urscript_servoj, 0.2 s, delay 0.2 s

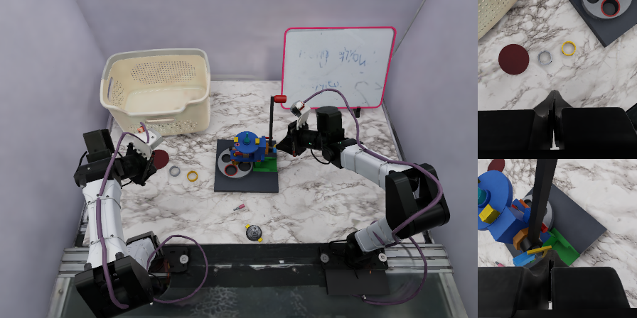R joints 18 87 48 5 -35 0, 341 -92 130, 46 75 -47, 69 -64 -34, 0. L joints 17 56 50 -52 39 45, 233 297 176, 58 -46 -67, -62 -79 0, 0. Camera -168 55 940, 49 -1 -87, -1 -100 1
servoj([0.3188, 1.5211, 0.8331, 0.0869, -0.6193, 0.0082]) # right
rq_move(255) # right
servoj([0.3030, 0.9711, 0.8719, -0.9124, 0.6816, 0.7923]) # left
rq_move(255) # left

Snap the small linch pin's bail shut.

servoj([0.3467, 1.5328, 0.8393, 0.0974, -0.5934, 0.0333]) # right
